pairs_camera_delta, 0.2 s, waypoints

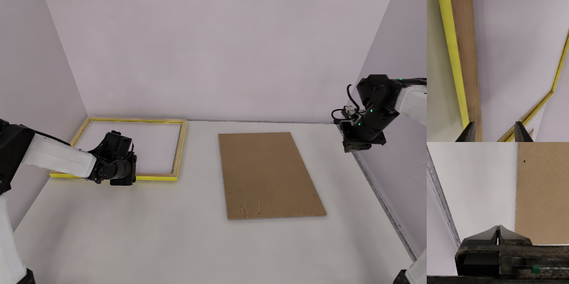R 392 19 756, -1 51 86, -100 -2 0, 0. L -272 87 864, 2 10 100, 2 -100 10, 39. Camera 688, 1 -76 -65

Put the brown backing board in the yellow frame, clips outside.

L: position x=+0 y=-15 z=-36 rotation rx=+1.9 ry=+0.7 rz=+3.6 grip=+1
